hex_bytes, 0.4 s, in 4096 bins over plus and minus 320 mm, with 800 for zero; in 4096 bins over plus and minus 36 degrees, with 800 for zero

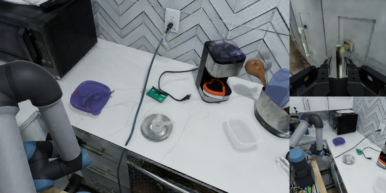R -306 984 568, 51 72 47, 32 -67 67, 26. Camera 838, 0 74 68, 100 0 0

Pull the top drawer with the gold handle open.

7F57A37D28268067F4B29
